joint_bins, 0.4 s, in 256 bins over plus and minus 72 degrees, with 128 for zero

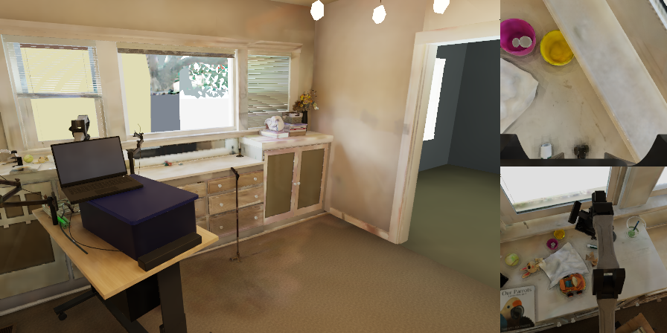R joints -29 150 155 -74 -24 -70, 508 -246 93, 49 19 -85, 66 -72 21, 46. Camera -2247 705 617, 64 -72 -27, -75 -67 0

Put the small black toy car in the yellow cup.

125 134 135 125 128 124 160
